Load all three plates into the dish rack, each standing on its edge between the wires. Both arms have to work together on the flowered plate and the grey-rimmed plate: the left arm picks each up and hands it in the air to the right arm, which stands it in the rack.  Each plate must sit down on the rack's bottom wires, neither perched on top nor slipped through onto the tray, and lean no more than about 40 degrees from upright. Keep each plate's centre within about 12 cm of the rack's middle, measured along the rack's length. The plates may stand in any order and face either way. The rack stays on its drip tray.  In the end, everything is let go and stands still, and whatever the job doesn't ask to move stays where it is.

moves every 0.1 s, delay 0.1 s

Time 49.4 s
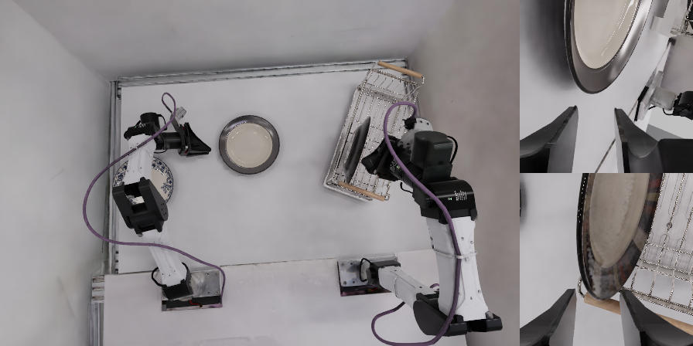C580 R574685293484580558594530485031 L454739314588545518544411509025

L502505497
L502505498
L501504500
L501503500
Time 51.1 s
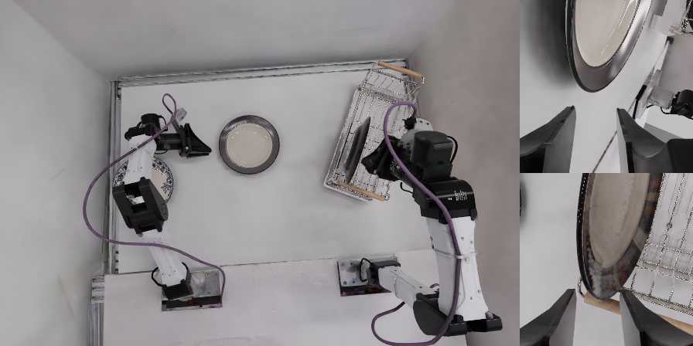C580 R574685293484580558594530485031 L455740313588544517543410510037

L509519506
L511519506
L513517505
L512512504
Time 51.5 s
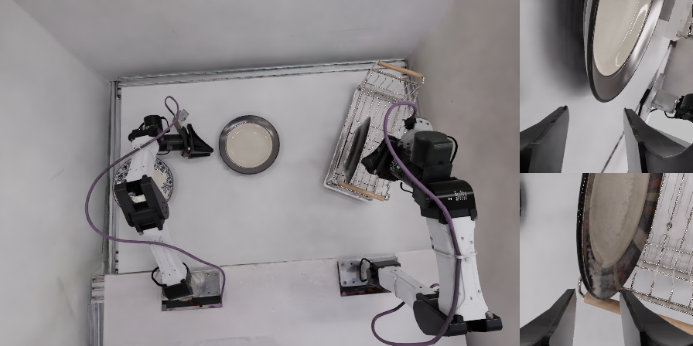C580 R574685293484580558594530485031 L456745314588544518543410511037

L509508504
L506505503
L504503502
L504502502
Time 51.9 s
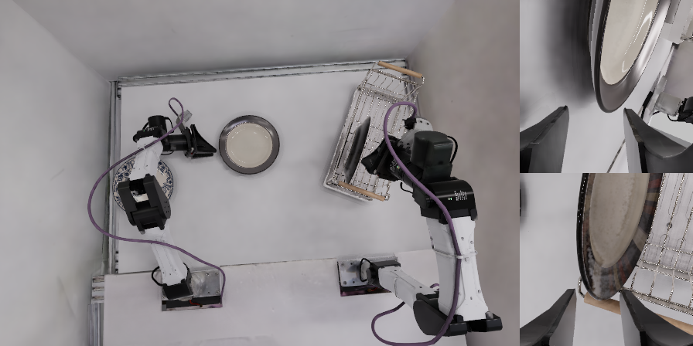C580 R574685293484580558594530485031 L457747315588544518543410510037

L504501502
L504501502
L504501501
L503501501
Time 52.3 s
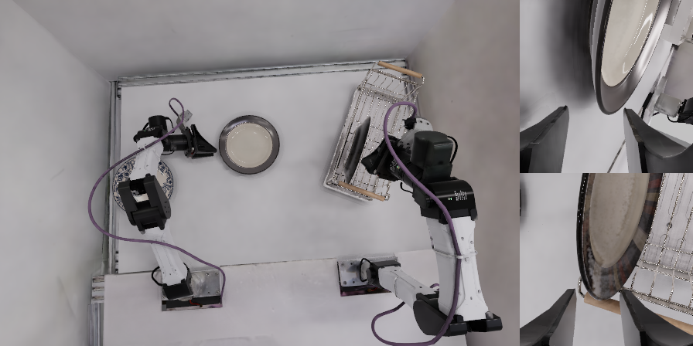C580 R574685293484580558594530485031 L458747315588544518543410510037

hold
hold
hold
hold
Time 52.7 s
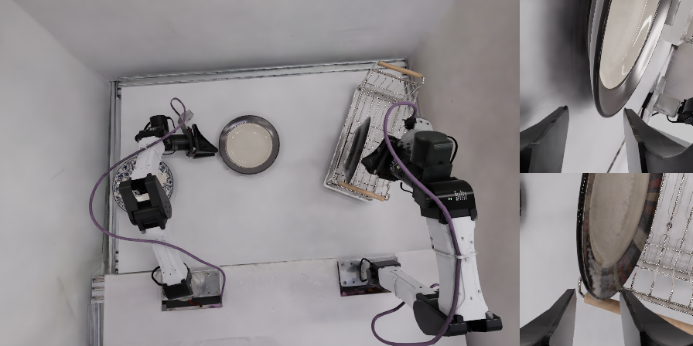C580 R574685293484580558594530485031 L459747315588544518543410511037

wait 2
L503503501
L508506502
L514510503
L519512503
L521512503499500500493
L520511505499500500493
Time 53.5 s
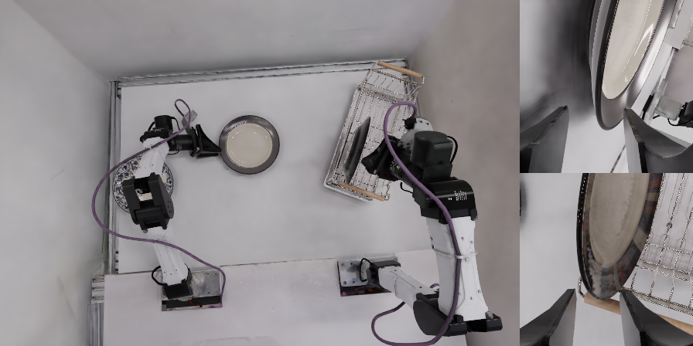C580 R574685293484580558594530485031 L464750316588544517543410511034

L516509505500499500492
L512507505
L508505503
L505502504
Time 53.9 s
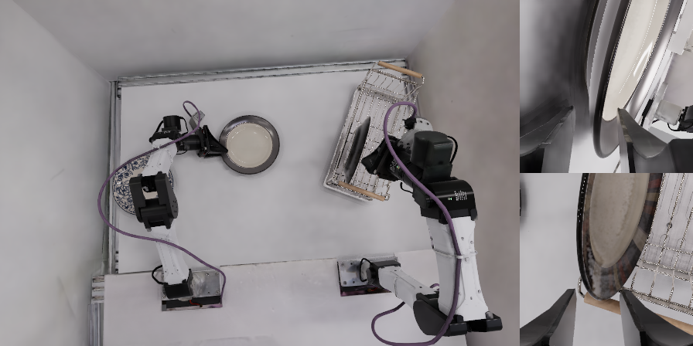C580 R574685293484580558594530485031 L468752316588543517542410512029

L502500503
L501500502
hold
hold
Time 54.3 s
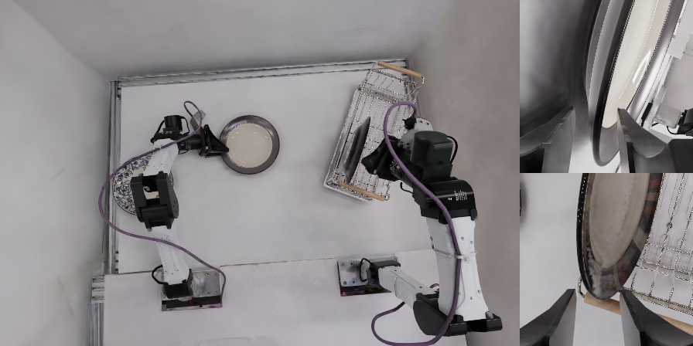C580 R574685293484580558594530485031 L468752317588543518542410511029

hold
hold
L501499500500501501472
L500499501500500501472
